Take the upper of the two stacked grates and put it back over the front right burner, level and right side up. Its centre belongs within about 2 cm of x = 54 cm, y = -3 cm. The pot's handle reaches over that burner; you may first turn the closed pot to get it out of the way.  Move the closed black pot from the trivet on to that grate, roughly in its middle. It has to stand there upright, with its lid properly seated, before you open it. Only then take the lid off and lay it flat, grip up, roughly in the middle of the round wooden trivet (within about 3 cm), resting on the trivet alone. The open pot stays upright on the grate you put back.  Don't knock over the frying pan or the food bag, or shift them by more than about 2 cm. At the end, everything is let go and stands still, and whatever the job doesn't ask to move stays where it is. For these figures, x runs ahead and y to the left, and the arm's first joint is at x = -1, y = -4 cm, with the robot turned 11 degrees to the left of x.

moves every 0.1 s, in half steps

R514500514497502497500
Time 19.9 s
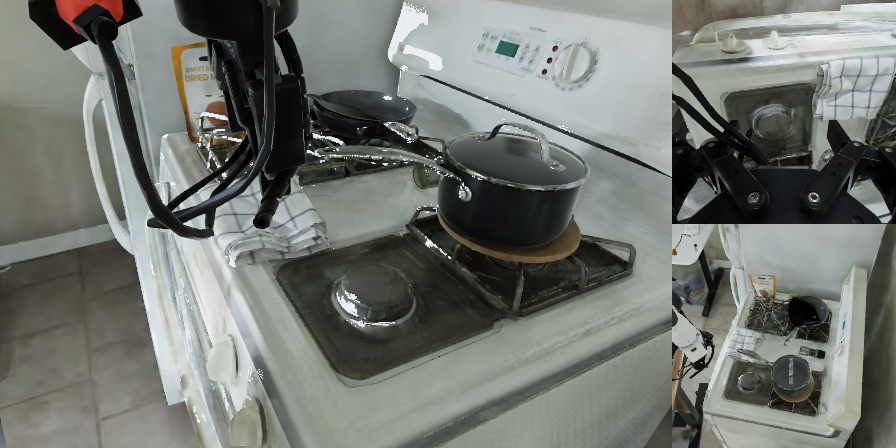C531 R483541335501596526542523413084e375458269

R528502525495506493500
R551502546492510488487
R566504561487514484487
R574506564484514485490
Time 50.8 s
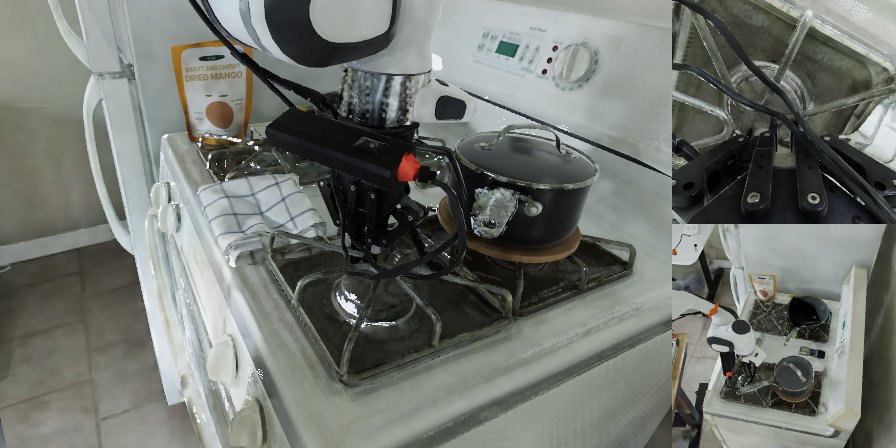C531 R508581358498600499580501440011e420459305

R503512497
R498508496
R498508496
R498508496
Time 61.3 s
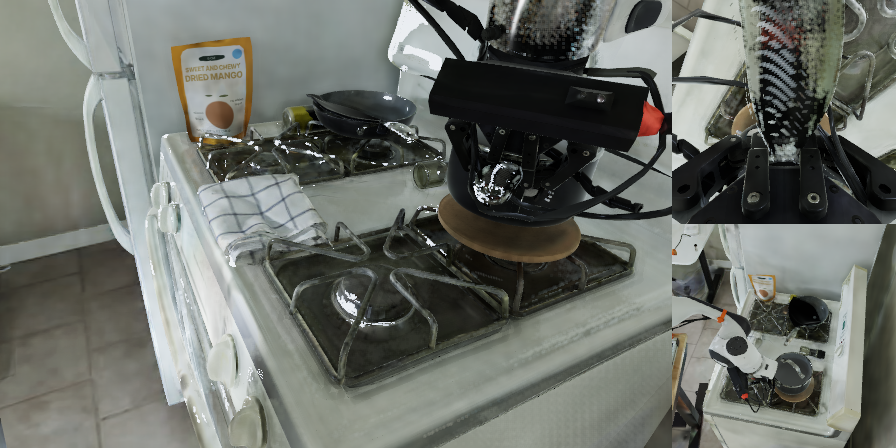C531 R544558356512596525589500455022e428461303

R507506503
R507504503
R506502502
hold
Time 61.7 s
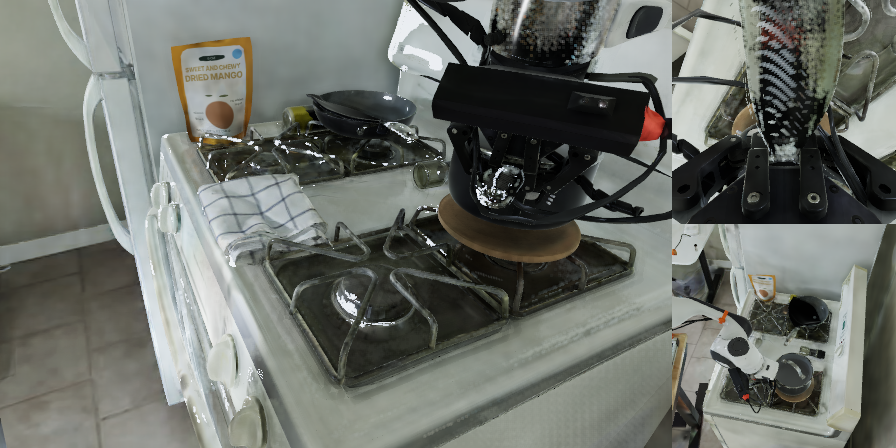C531 R545559356512596525589500455022e428462304

hold
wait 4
R485500493
R473500486503500500490
R447502470504500498490
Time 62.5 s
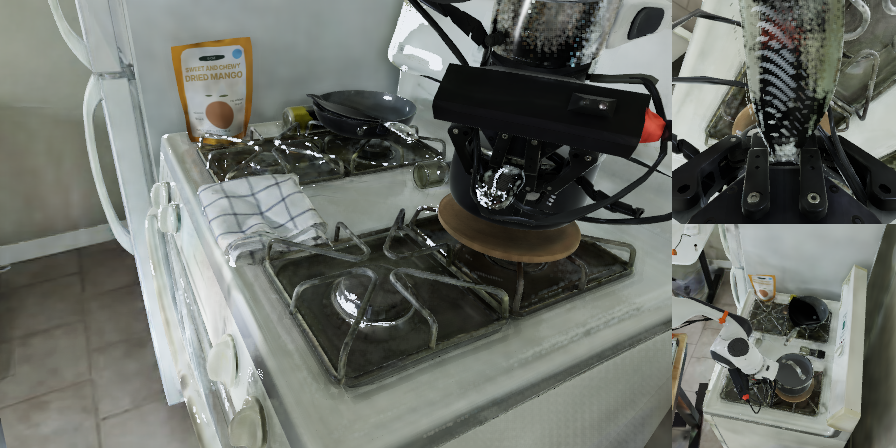C531 R544560356512596525589501454022e428461303

R424500454505500497490
R429498458504498495490
R415494452505498494490
R408492452505498494490
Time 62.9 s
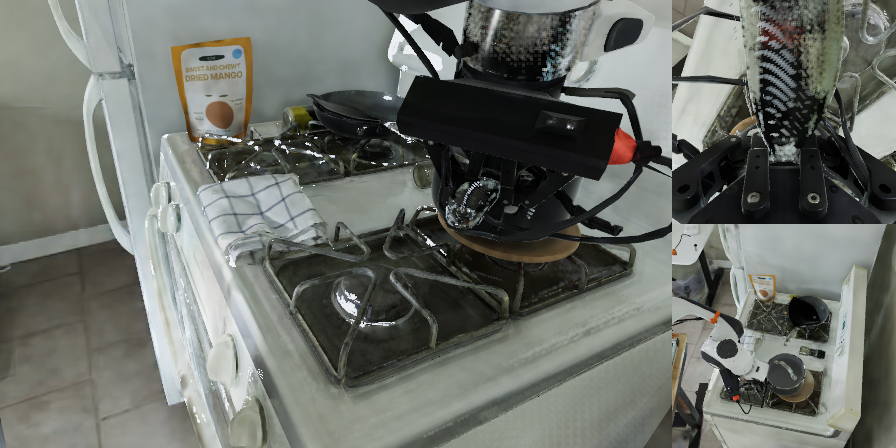C531 R537560351512596527588502453022e422458300

R399494447505498494490
R417494456505496494490
R413494456504496495490
R409494453502496494490
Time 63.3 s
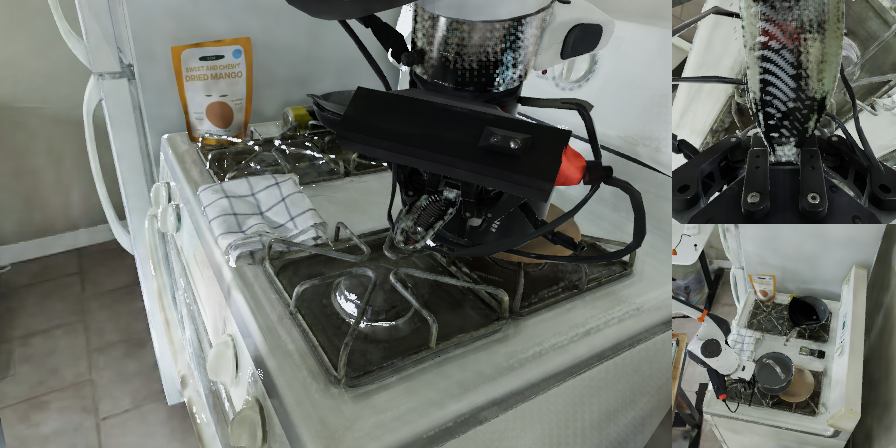C531 R527561345513595528588502453022e412455294

R403496448502498494490
R420494456502498494490
R415494452502496494490
R415492452501496493490
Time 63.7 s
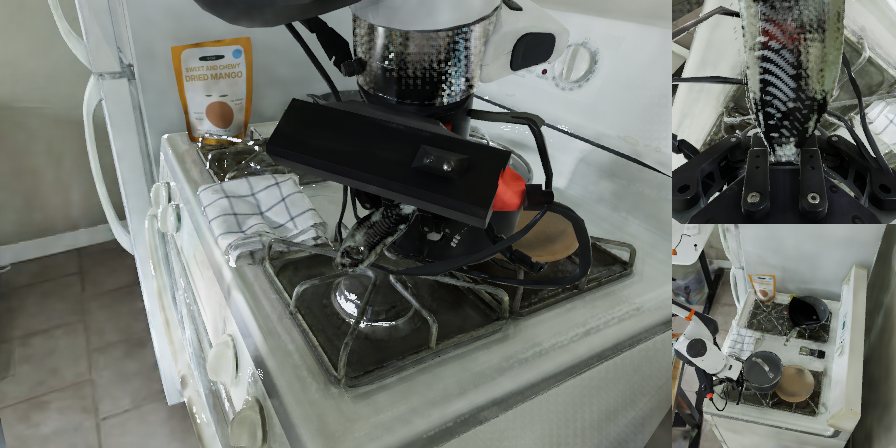C531 R516561339512595529588503453022e403453289

R414494451501496493490
R429492458499496492490
R438500463499496492490
R447506467498496493490
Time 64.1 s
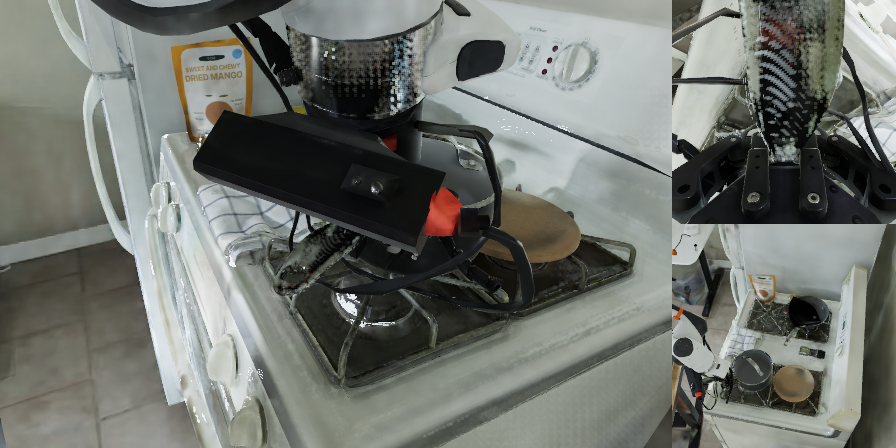C531 R507561334512594530588504453022e395453285

R454512471496496492490
R464512474496496492490
R475512480496496492490
R483512483498494493490
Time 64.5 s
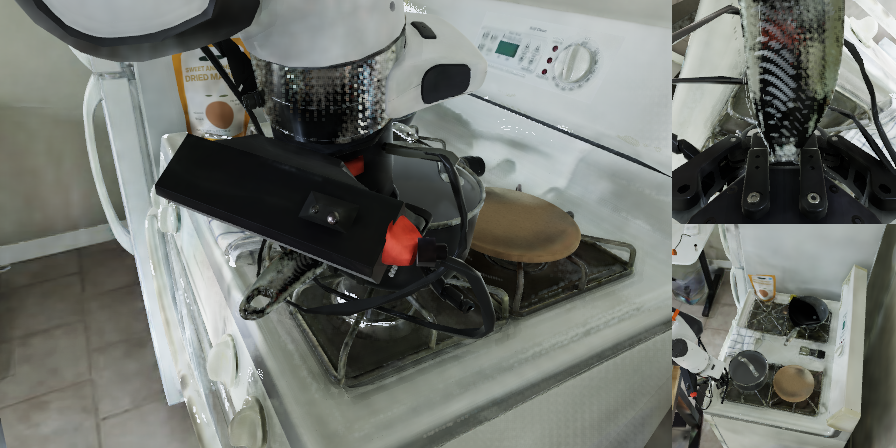C531 R503564332513595530588503453022e392453283

R487510487498494493490
R490510490498496493490
R492510494498496493490
R495510496498496493490
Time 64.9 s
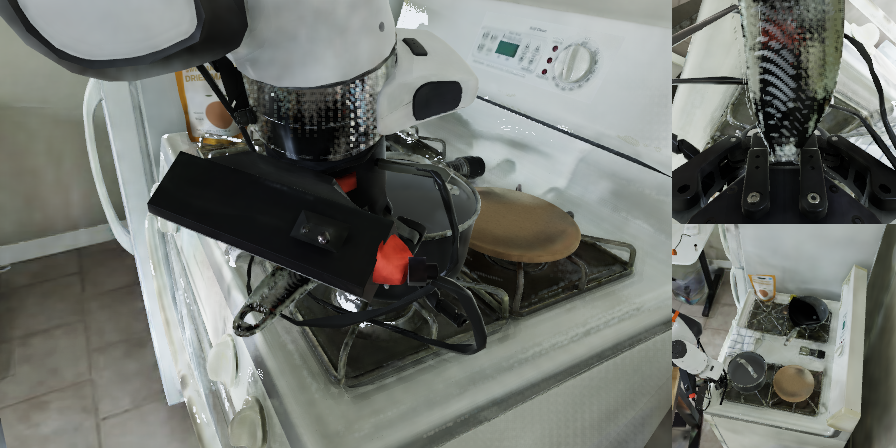C531 R502567331513595530588503453022e392453283

R494510498499496494490
R496508499499496494490
R496506499499496494490
R494506501498496496490
